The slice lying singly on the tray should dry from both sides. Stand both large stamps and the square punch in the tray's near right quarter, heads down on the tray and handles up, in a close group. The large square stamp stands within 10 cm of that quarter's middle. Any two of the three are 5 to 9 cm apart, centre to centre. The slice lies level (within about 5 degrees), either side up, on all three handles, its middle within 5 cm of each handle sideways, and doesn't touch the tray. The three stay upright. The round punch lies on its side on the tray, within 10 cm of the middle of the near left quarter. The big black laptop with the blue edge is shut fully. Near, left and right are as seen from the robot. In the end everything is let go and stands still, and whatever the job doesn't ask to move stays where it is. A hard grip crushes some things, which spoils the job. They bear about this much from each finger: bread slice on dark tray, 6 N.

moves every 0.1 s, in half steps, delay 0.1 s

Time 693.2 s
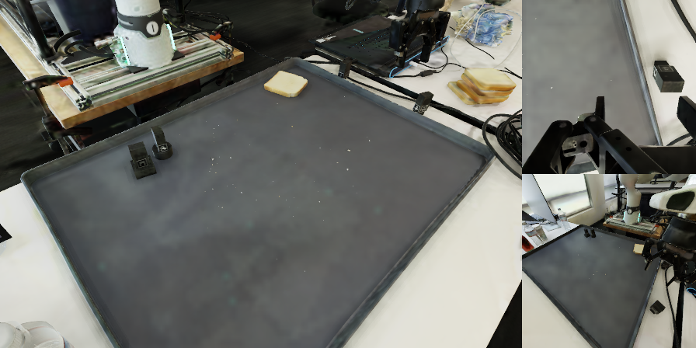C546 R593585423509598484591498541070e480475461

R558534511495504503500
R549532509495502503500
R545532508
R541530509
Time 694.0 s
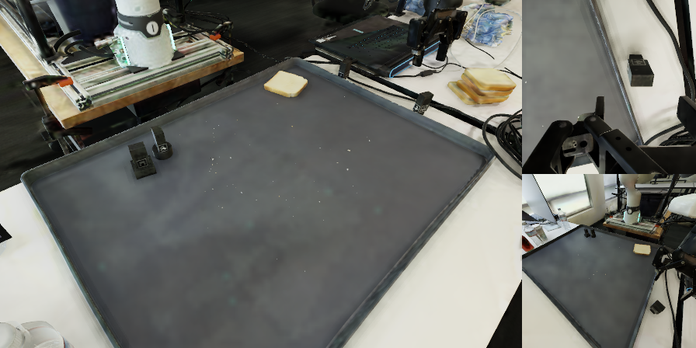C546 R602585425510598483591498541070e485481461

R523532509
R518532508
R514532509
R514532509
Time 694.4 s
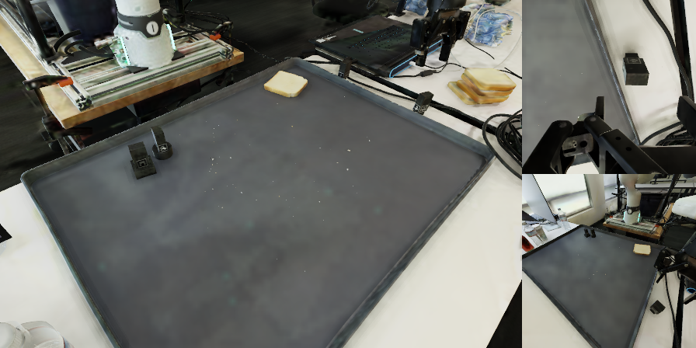C546 R603586425510598482591498541070e487483461

R512532509
R512528509
R510520506
R506508501
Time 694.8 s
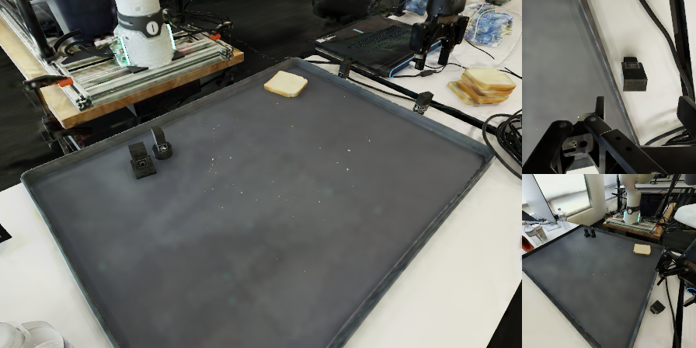C546 R604590427508598481592500540070e488486462

hold
R500494498
R498494498
R496496499
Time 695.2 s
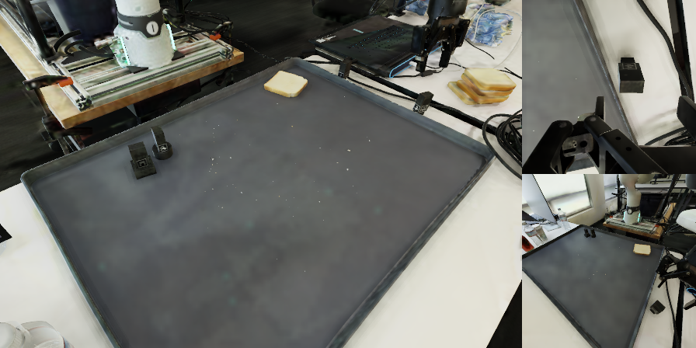C546 R606590426508598481592500540070e489487462

R494498499
R494500499
R494500499
R494500501
R494500501
R494500501
R494500501
R500518498
R505536493
R510554490
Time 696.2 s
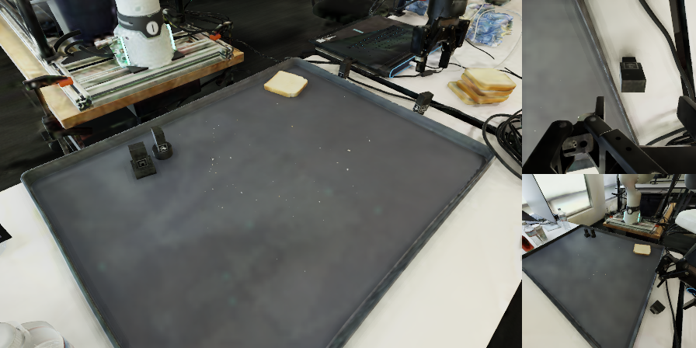C546 R605591426507598481592501540070e489488461

R517566486
R524554486
R530550487499500494500
R534544486498500492500
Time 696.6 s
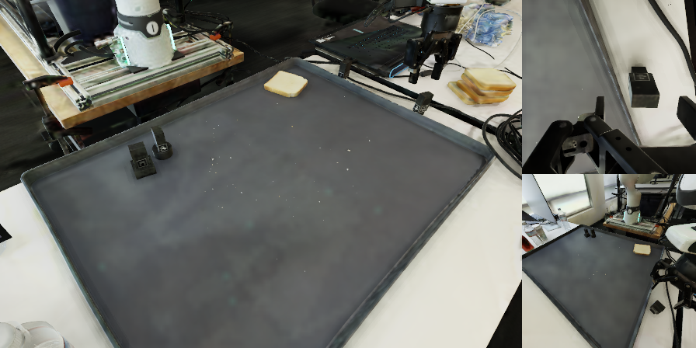C546 R603599425505598482592503539070e491491461

R532534489498500492500
R532534487498500492500
R530532487498500492500
R530530487498500492500
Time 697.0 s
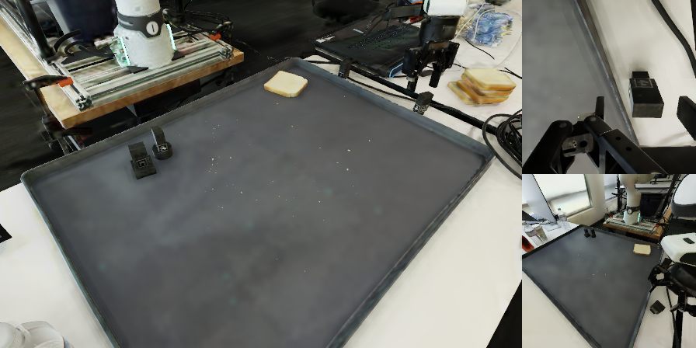C546 R604603424505598482592502539070e492493460

R530528487499500494500
R530528487499500494500
R528526488499500494500
R528528489498500492500
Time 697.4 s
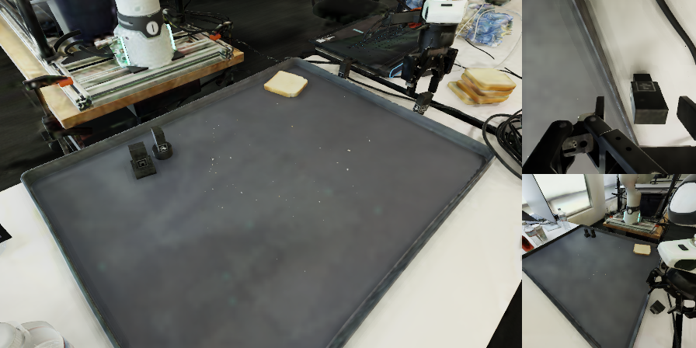C546 R604606423505598482592502539070e493495459

R526524490498498492500
R527518492496498493500
R525512492497498495500
R525508492497500495500
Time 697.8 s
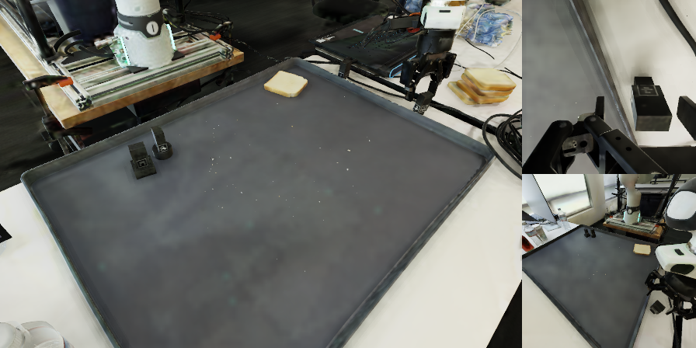C546 R604608423506598482592502539070e493497459

R525506492499500494500
R525506492499500494500
R521508493
R515508495
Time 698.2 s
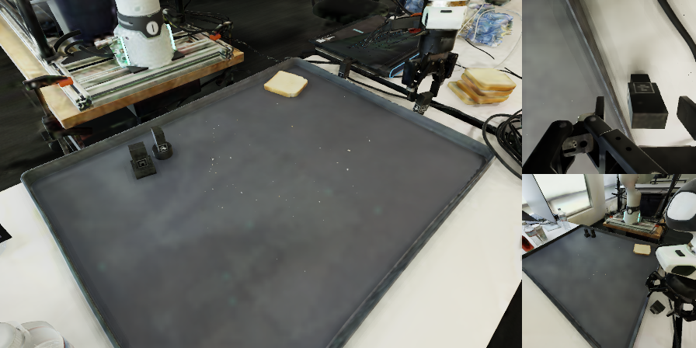C546 R606608423507598482592501539070e494498459

R509506496
R506502499
hold
R498496502
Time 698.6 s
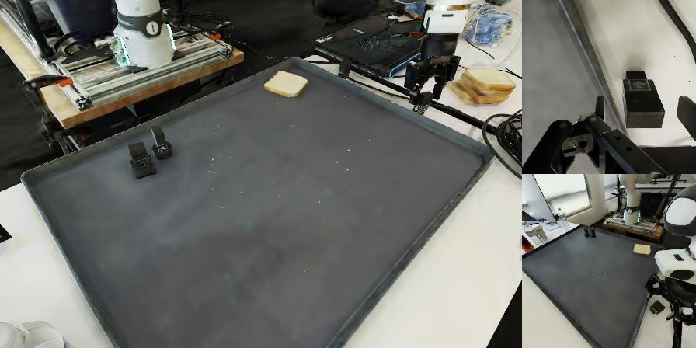C546 R608609422508598481592500539070e494500459

R497496503
R497498503
R497498503
R497498503
R497498503
R497498503
R497498503
R497498503500500500460
R496498501500500500460
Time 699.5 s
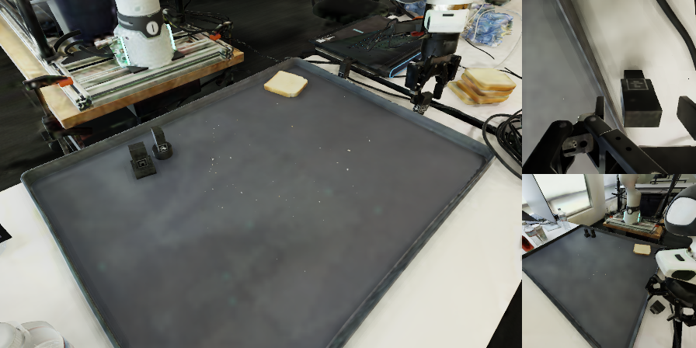C546 R608609422509598481592500539067e494500459

R496498501500500500460
R496498501500500500460
R496498501500500500460
R496498501500500500461
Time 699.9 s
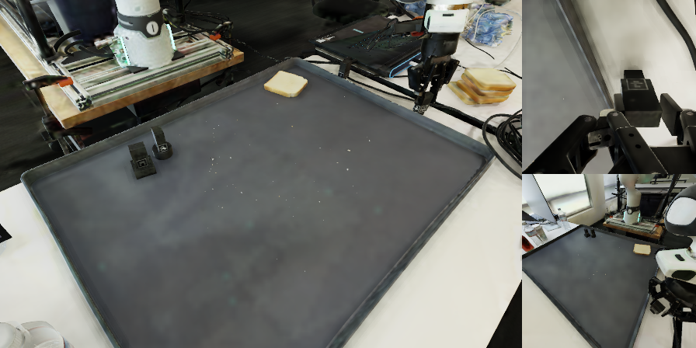C546 R608609422509598481592500539031e494500459

R496498501500500500470
R496498501500500500470
R496498501500500500470
R496498501
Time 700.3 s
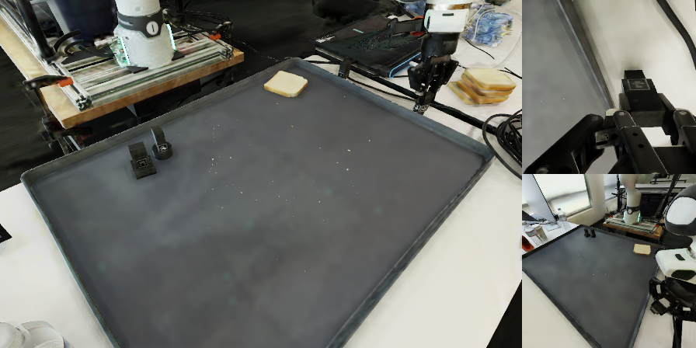C546 R607609422508598481592500539031e494500459

hold
hold
hold
R500472500
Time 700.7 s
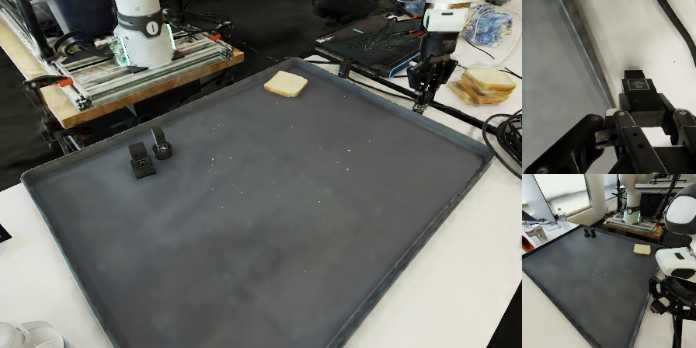C546 R607609422508598481592500539031e494498459

R502444500
R500408500
R496382501
R461388492
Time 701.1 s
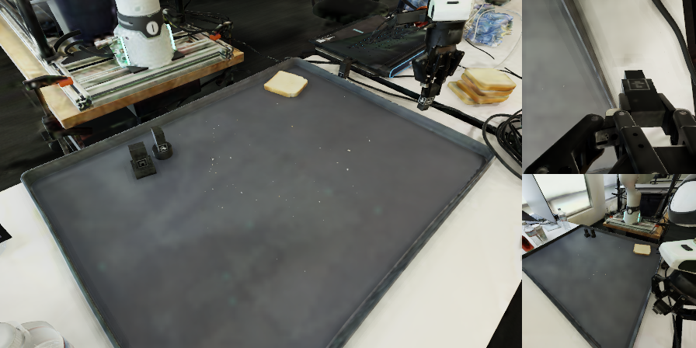C546 R609599421511597480592497539031e492494460

R429402483501498506490
R402442475502496508490
R387474470502494508490
R386494468503494505490
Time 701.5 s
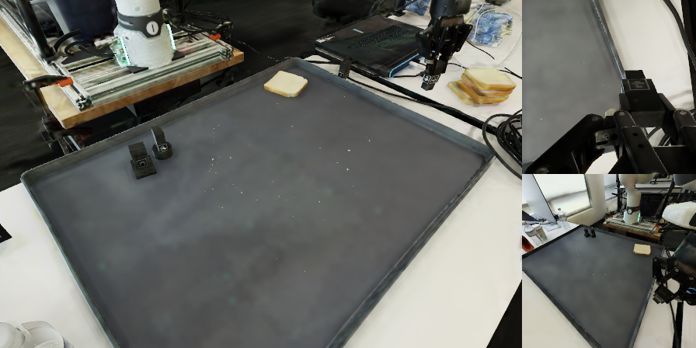C546 R600586418509597480593499538030e485483460

R411502477503494503490
R415500478502494502490
R417498478500492502490
R410494473500492500490
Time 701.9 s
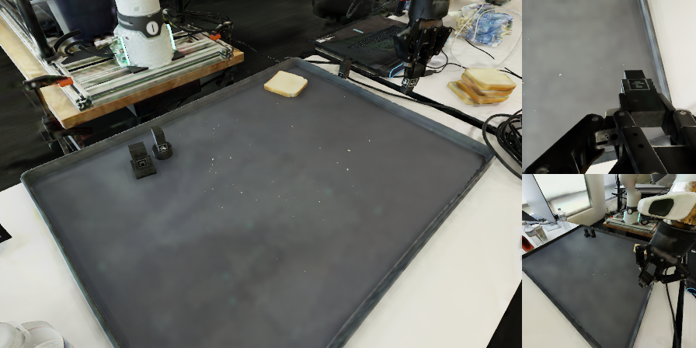C546 R587587414508598481593500538030e478474459

R427492478500492500490
R425492476500492500490
R422492475500492500490
R415492470500490500490
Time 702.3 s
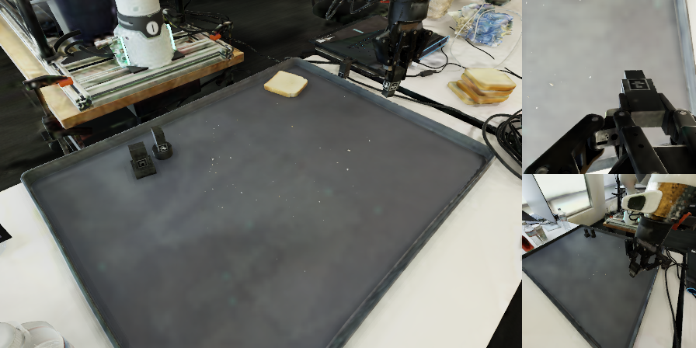C546 R575587410508598481593500538030e472468458

R433492474498490500490
R430490473498492500490
R430490471498492500490
R421490467498490500490
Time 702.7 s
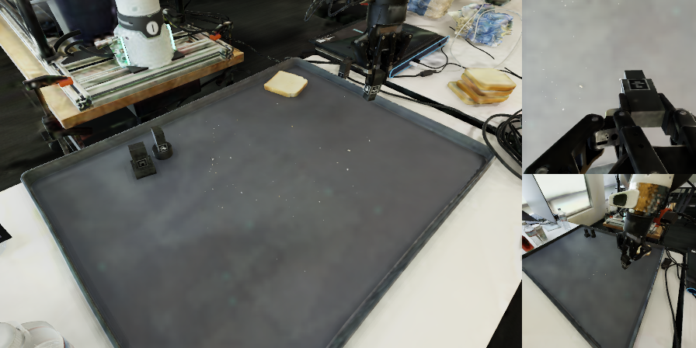C546 R563588406508598482592500538030e465463458

R436490469498490498490
R433488468498490498490
R431488468498492498490
R425488466498492500490
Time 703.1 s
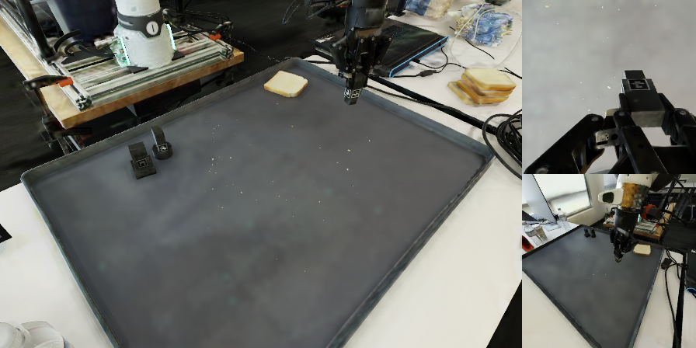C546 R552588401508598482592499539030e459459457

R440488471498492500490
R438488469498490498490
R435488468498490498490
R426490462498490498490
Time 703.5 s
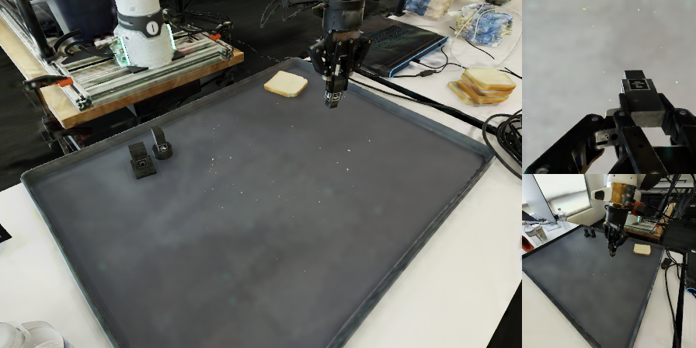C546 R540588397508598482592499540030e453456457

R441488466498492498490
R439488467498492498490
R437486467498492498490
R428488463498490500490
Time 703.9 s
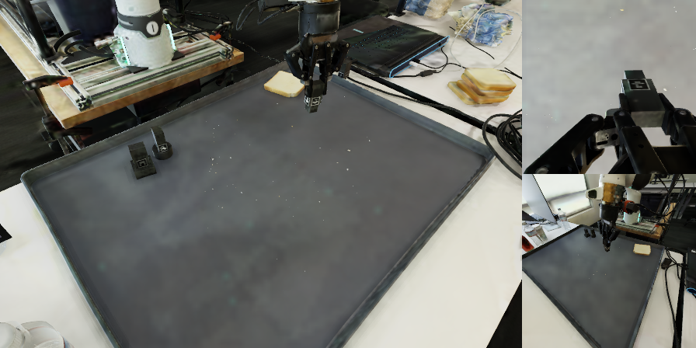C546 R528588393508598482592500540030e448454458

R443486468498492500490
R443486464498492498490
R440486462498492498490
R429486459498492498490
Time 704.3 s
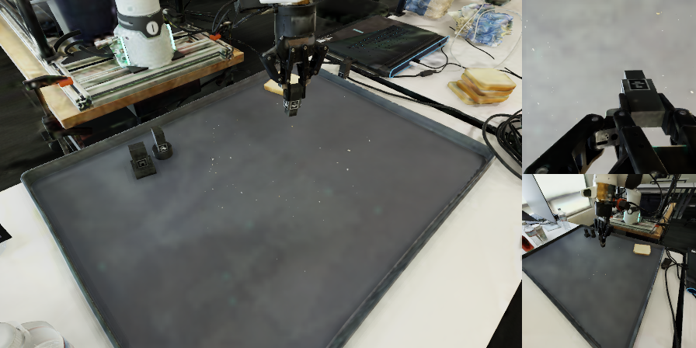C546 R517588389508598482591500541030e443452458

R445486463498492498490
R442486462498492498490
R440486460498492498490
R431486456498492498490
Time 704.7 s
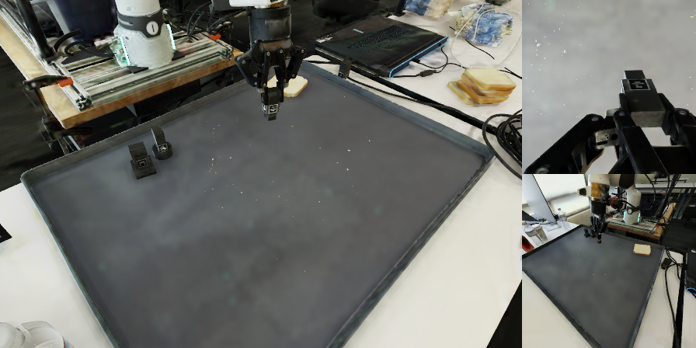C546 R506588385508598482591500541030e438450459

R444486459498492498490
R441486458496492499490
R439484456496490499490
R430486452496490499490
